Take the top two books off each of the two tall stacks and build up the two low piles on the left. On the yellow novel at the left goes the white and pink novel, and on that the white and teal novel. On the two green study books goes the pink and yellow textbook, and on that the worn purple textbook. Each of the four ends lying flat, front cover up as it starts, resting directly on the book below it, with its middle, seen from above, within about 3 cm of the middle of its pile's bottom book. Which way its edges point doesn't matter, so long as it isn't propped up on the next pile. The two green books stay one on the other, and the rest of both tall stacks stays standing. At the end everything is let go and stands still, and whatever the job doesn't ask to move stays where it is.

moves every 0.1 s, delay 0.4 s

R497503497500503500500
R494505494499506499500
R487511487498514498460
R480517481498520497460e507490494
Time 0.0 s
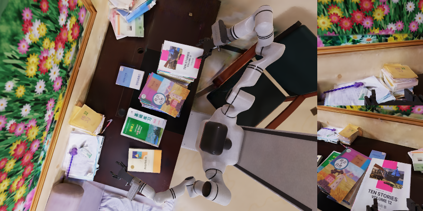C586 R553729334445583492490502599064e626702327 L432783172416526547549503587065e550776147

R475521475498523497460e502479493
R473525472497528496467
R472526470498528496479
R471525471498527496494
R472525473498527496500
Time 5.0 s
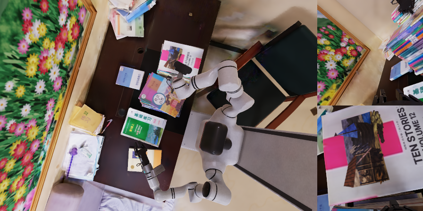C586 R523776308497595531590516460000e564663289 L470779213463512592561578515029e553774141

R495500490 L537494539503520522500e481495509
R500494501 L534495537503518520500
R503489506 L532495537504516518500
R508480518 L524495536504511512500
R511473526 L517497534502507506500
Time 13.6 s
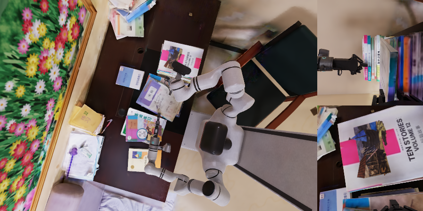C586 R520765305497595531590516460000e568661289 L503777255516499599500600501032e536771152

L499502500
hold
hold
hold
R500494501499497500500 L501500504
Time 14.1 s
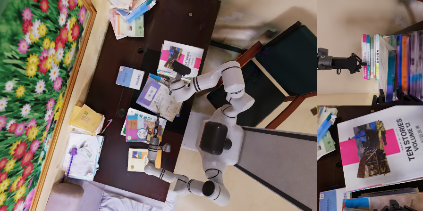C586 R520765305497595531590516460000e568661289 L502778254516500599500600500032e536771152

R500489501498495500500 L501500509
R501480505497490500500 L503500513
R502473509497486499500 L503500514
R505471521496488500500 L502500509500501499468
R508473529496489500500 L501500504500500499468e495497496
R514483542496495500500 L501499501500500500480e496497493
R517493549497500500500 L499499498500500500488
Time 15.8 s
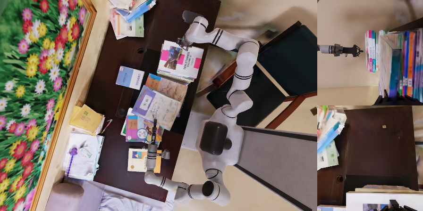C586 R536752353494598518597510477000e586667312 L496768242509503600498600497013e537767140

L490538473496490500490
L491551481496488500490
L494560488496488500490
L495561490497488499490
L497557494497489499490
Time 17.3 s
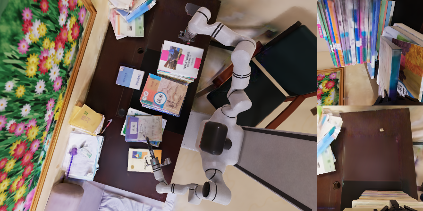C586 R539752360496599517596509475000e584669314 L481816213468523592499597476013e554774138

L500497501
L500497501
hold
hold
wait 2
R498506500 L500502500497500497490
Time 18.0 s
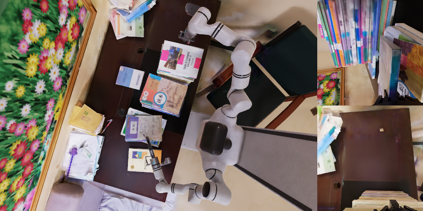C586 R539752360496599517596509475000e584669314 L481816214468522592498597476013e554774138

R497511501 L499505499493499495490
R498515499 L499508498487499493527
R499517499 L499514496482499490527
R500518499 L500514491483499492521
R501517500 L499510488486499495500
R501510499 L502507481491500498500
R500504499 L505504476496500501500
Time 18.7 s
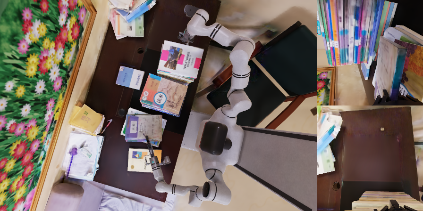C586 R538757360496598517596509475000e583670315 L481817215470536589510593466027e556772134

R497501491 L507499476502499501500
R496501483 L506494480507500502500
R494499478 L504487486513499503500
R493499475 L504479492519499505500
R493499476 L509473509516501504500
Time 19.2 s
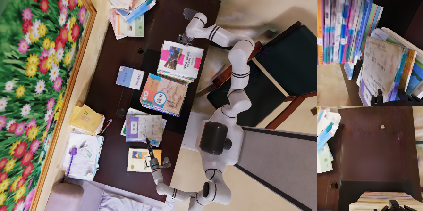C586 R538762359496599517596508474000e583670315 L483819208472550582515587453039e556768127

R494499479 L513470523512503502500
R496499487 L517466536507505502500
R498499494 L520466543503505501500
R500490504 L520465546502506501500
R502481510 L519466545501506501500
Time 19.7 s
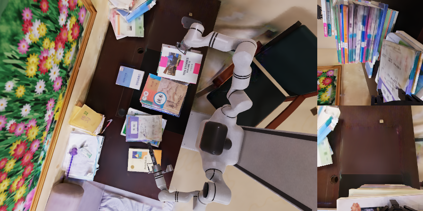C586 R536762349496598517596508474000e585668313 L486808206470526592508597475039e560770129

R501474521 L518465546501505502500
R501471528 L518465546502505502500
R501479524 L518465546502506502500
R501488514 L518464547502506502500
R500495505 L519465548502507502500
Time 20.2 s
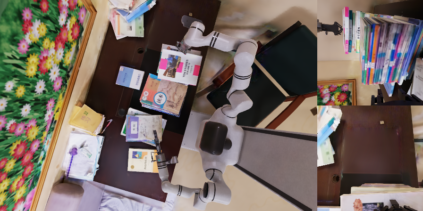C586 R536757350496598517597508475000e585667312 L497787229480518596505598482039e562772132

L519468549503508502500
L519475552504510503500
L520480555504512502500
L521488559505514501500e461492539
L523493561506517500500e462488545
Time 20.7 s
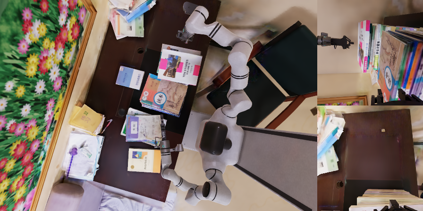C586 R536749359496598517596509475000e581669313 L507768253492513599503599487039e551773139

L521497558505516499500
L523495557505515499500
L522497550503511499500
L520497542502508499500e487482538
L513499528501504500500e489486521
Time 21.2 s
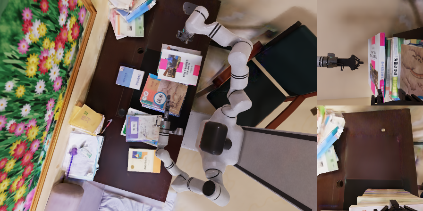C586 R536749358496599517596509475000e581669313 L517762282516505599499600495039e534770158

L506501517
L502503508
L500503503
L499503501
L499503500
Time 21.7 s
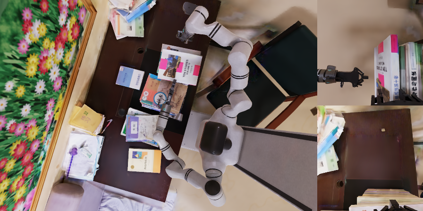C586 R536749358496599517596509475000e581669313 L525760302530499595501600501039e528763178

L499503500
L499503501
L499502501
hold
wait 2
L502501503
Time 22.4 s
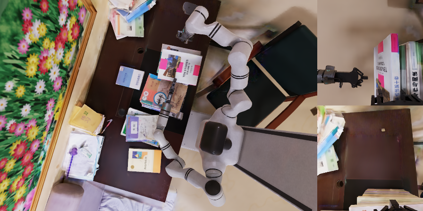C586 R536749358496599517596509475000e581669313 L526761304530500595500600500039e528763180

L504500507
L506500510
L507499511e494493504
L505499506500500500460e492493500
L499499501500500500460
L497498500500500500474
L499498500500500500479
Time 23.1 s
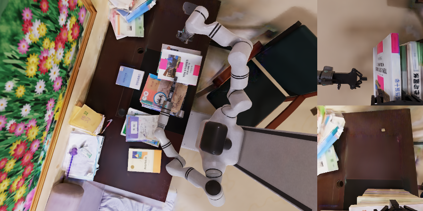C586 R536749358496599517596509475000e581669313 L528761307530500595500600500039e528762181

L498490496501499500479
L497482493502499499479e488494487
L492481479502496499490e485497469
L487482465501493500490
L480490449500490500490
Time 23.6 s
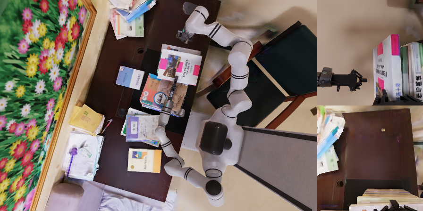C586 R536749358496599517596509475000e581669313 L529761308530500595500600500022e526760180

L476497440499488500490
L475500436498487501490
L476500436498486501490
L476499436498486500490e527494435
L477500436498487500490e537495441
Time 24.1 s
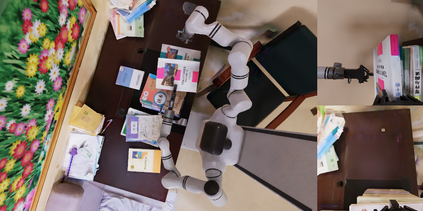C586 R536749358496599517596509475000e581669313 L525754291521499598501600501022e522760160

L478500436498487501490
L481500436498487499490
L481499436498488499490
L481500436498488498490
L482499436499487498490e564494480
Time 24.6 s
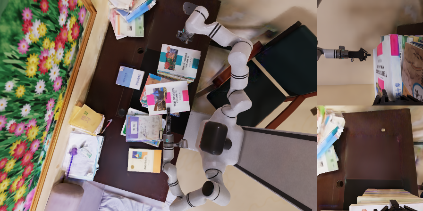C586 R536749358496599517596509475000e581669313 L514754258498503600500600497022e534757127

L484499437499488498490e561494488
L484498437499488498490
L484498437499488498490
L484499438499488498490
L485499438499488498490
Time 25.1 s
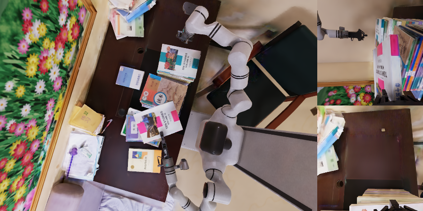C586 R536749358496599517596509475000e581669313 L504753225476506597501600494022e562752110

L487506444499487498490e530499509
L489514450500487498490e528506513
L493527460500487498490
L495536467499485498490
L499548476499485498490
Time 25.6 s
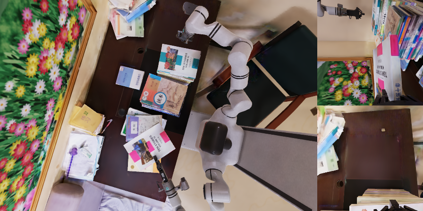C586 R536749358496599517596509475000e581669313 L495754193455510589505599491022e583747109

L499554480500484498490
L500557483500483497490
L501557484500483497490e517525549
L501558483500483497490e510524548
L500556485501484498490
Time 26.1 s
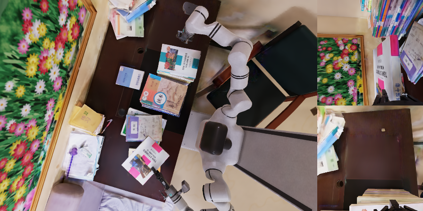C586 R536749358496599517596509475000e581669313 L492775174434516574511599489022e597753120

L498549489501486498490
L497543492502488498490
L493530497502492500490
L490522500502495501490e487509502
L490510504e490505493
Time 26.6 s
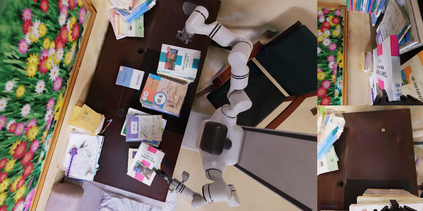C586 R536749358496599517596509475000e581669313 L493807164417523551520597489022e603763141

L492504503
L494498502
L497497501
L499497500
L499496500
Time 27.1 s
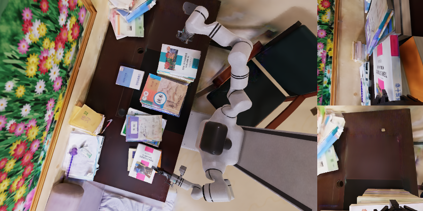C586 R536749358496599517596509475000e581669313 L491823162412524541523597493022e599768146

L499496500
L499496501
L499497501
L499497501
L499498501
L499498501
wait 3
R500508500 L500501500498501496490
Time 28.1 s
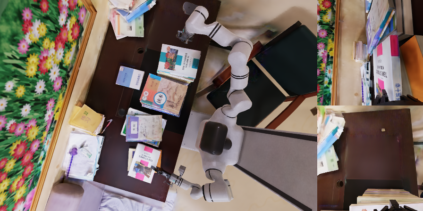C586 R536749358496599517596509475000e581669313 L490823162412523541522597493022e598768145

R500515501 L500503500495501492490
R500527501 L502509499491500487528
R500536501 L503513497488500483528
R501531500 L509515491488501485523e502472452
R501523500 L512510486489501490506e496472454
R500517500 L519508484493500494500
R501515499 L522503484496500499500
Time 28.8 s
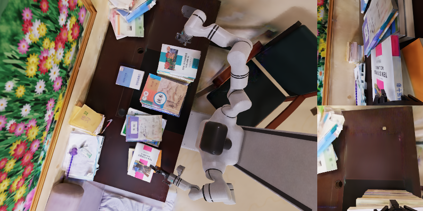C586 R535757359495598517596509475000e581670314 L489823165417537541535593488035e601764140

R501508499 L520497485502498505500
R501503497 L515489489506498512500
R498501490 L511481498509499515500
R496500483 L508477505510501516500
R495499479 L508475524507508510493
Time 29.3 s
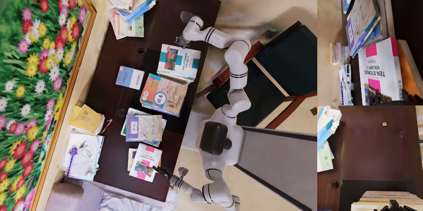C586 R535767359496598517596509475000e580671315 L496824160421549538543587478049e604756130

R494499476 L508475541504513504493
R494499477 L510475551501517502495
R495499478 L511477552499518500500
R497499485 L510477553499519500500
R498499491 L509477553499519501500
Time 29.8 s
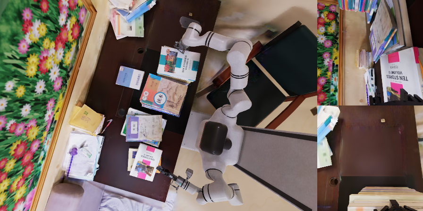C586 R534768351496598517596508474000e581670314 L500810167416522550519597489046e607760142

R500493500 L509476553499519501500
R501488505 L508476553499519501500
R507476513500501501540 L507476553499519501500
R514468516500501501540 L507475554499519502500
R518465519500501501540 L507475554499519502500e445513483
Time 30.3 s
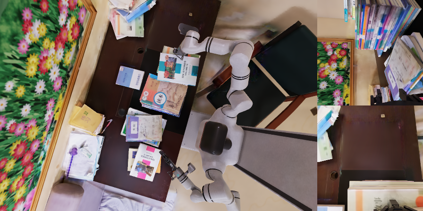C586 R533767344496599517596508475000e582668312 L505794196438518576512598487043e603758133

R522465519500501500536 L506474554499518502500e436514491
R517474514500501500523 L505472555500518504500
R510483508500500501512 L505472555500519504500
R505492503 L505474556501518503500
R502497502 L505475557502517503500
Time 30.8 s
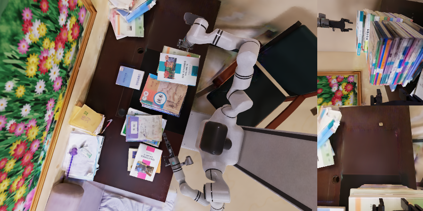C586 R539753351496599517596508475046e588667313 L511778226468516594508599486043e581762122

L508482559503516502500
L510488561504514502500
L513497563505511501500e475511561
L514503564506510500500
L515507562506508498500
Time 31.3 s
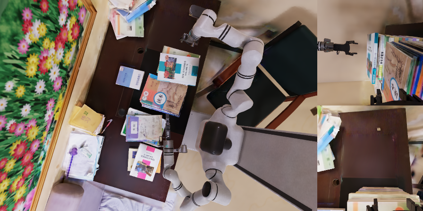C586 R543747354495599516596509475064e591667313 L515765255500512599501599488043e544766130

L515506560505507497500
L514505551503505498500
L512503544502503499500
L507503530e492491522
L504503518e490491509
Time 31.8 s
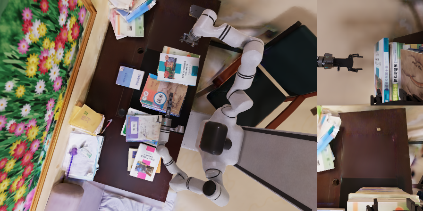C586 R543747354495599516596509475064e591667313 L521765286519503598499600497043e532769159

L496505507
L494506502
L495506501
L495506501
L495505500
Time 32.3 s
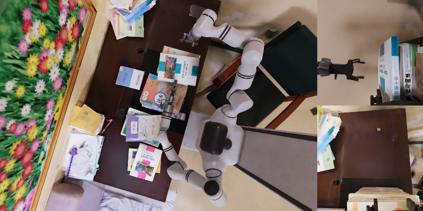C586 R543747354495599517596509475064e591667313 L527765302525499597501600501043e530766175

L495505500
L496504500
L498503500
L499502500
hold
hold
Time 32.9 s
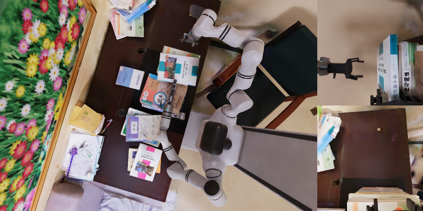C586 R543747354495599517596509475064e591667313 L526766303524500597500600500043e530766175

hold
L502500504
L504500508
L506499511
L506499512e495494507
L505499508500500500460e492493502
L501499502500500500460
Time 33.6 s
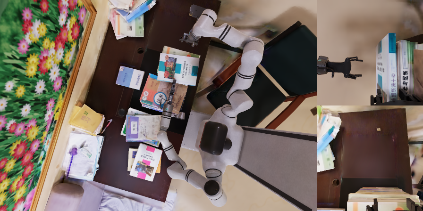C586 R543747354495599517596509475064e591667313 L526766303523500597500600500043e530766176

L498497500500500500471
L499497500500500500480
L498489496501499500480
L498481492502499499480e488494486
L492480475502496499490e486496466
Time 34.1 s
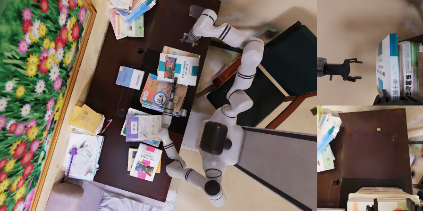C586 R543747354495599517596509475064e591667313 L528766307523500597500600500021e528764177

L486484460501492500490
L479493445500489500490
L475497437498487500490
L475499434497487500490
L476499434498487501490
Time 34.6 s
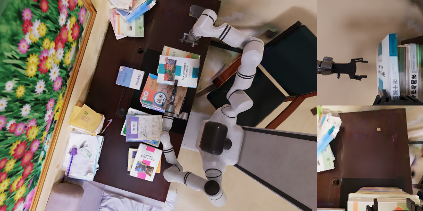C586 R543747354495599517596509475064e591667313 L527760300520499598501600501021e525762168

L477500434498486500490
L478500434497487500490
L478499434497487500490
L479499433498487499490e563494457
L482500434498488498490e570495468
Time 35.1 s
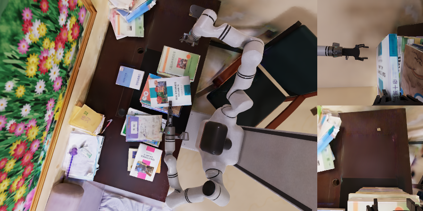C586 R543747354495599517596509475064e591667313 L517759268499502600501600498021e529758135

L482501434498488498490
L483499435498488498490
L484498435498487498490
L486502438498487498490
L487505440499487498490e548495507
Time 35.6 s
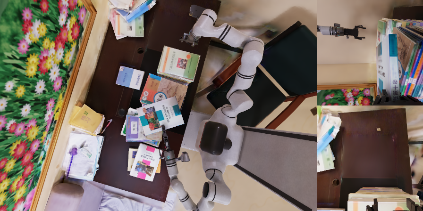C586 R543747354495599517596509475064e591667313 L506758234476506597501600494021e556753112

L488516445499486498490e546503516
L489526451499484498490
L492538458499482497490
L494546462499481497490
L496551466500480497490
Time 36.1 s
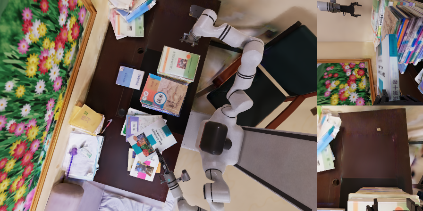C586 R543747354495599517596509475064e591667313 L498761201454511588505599490021e584748110

L495552467500480497490
L495552468500480497490
L495552468500480497490e511522549
L494547473501482497490e502521542
L493540478501485498490
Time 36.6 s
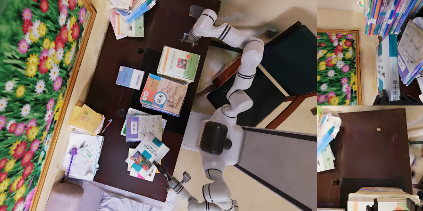C586 R543747354495599517596509475064e591667313 L494785179429518568513598488021e602754125

L491530487502490500490
L488522493502493501490
L489509502502497501490
L491503504e493503493
L495500503e495500491
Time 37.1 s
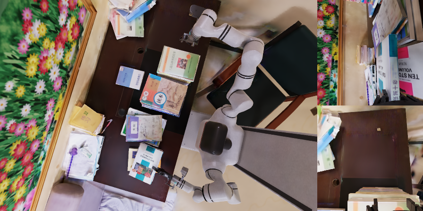C586 R543747354495599517596509475064e591667313 L492813164413525542523597490021e605763144

L498499501
L499498500
L499498500
L499498500
L499498500
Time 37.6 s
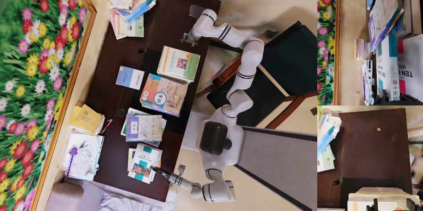C586 R543747354495599517596509475064e591667313 L488818163411524538523597492021e601766145

L499498500
L499498501
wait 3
L500500501499500497490
L500501501497501494490
L501506499492501488528
L502510498490500483528
L508511493489501485523
L510507490489502489506e479464439
L516506487493501494517
L521503484496501498516
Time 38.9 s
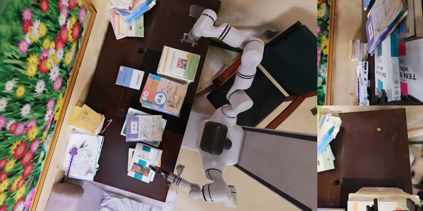C586 R543747354495599517596509475064e591667313 L487818165415537537535593490034e603762138

L521495487500499504510
L517486490503499508500
L512478493507498512500
L508471494508498516500e514516550
L506478497507498513500e506513534
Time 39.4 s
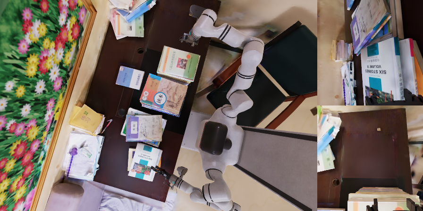C586 R543747354495599517596509475064e591667313 L494819162420549535545587480063e603751123

L504487498504499508500
L502495497501499503500
L502502498
L502504498
L502505498
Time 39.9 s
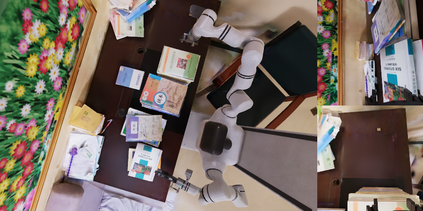C586 R543747354495599517596509475064e591667313 L498806160411526539524597490063e612756143

L502505498
L502504498
L501503499
L500502499
hold
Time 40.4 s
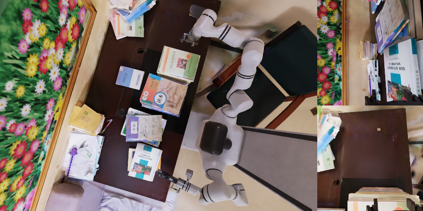C586 R543747354495599517596509475064e591667313 L499805159411524538522597491063e613756144

hold
hold
hold
hold
hold
